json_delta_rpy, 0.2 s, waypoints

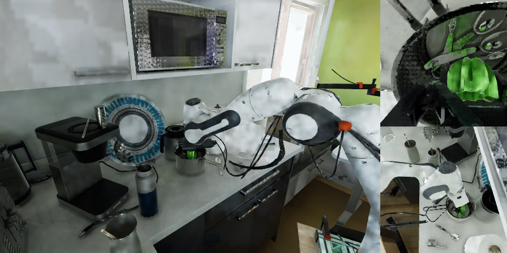R 710 -276 73, 15 -26 -95, 84 54 -1, 57. Camera 331 525 586, 41 -84 -36, -90 -43 -1

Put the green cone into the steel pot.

{"arm": {"position": {"x": 12.5, "y": -10.1, "z": -14.0}, "rotation": {"roll": -0.6, "pitch": -0.9, "yaw": 0.2}, "grip": 0.20}}
